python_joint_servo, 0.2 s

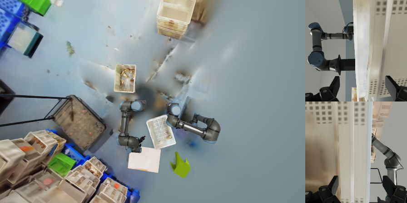R joints -194 -164 -108 -87 55 89, -322 -334 220, -39 92 0, 0 0 100, 88. L joints 91 -177 -50 -134 142 -90, -529 136 232, 61 -79 -1, 0 1 -100, 88. Camera 85 6 1641, -1 4 -100, 9 -100 -4
right.servo_j([-3.380, -2.859, -1.893, -1.517, 0.953, 1.560])
right.gripper.move(0.088)
left.servo_j([1.594, -3.090, -0.867, -2.331, 2.486, -1.570])
left.gripper.move(0.088)

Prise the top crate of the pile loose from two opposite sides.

left.servo_j([1.627, -3.118, -0.856, -2.337, 2.502, -1.598])
